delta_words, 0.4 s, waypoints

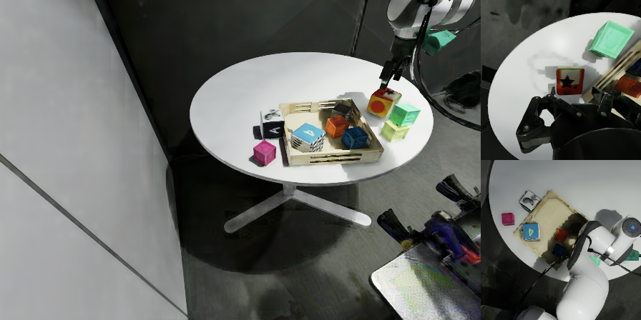R 500 452 780, 0 100 0, -78 0 -62, 88. Camera 568, -6 71 70, 100 9 0

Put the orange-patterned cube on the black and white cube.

R right 2 down 62 away 4 tipaway 0
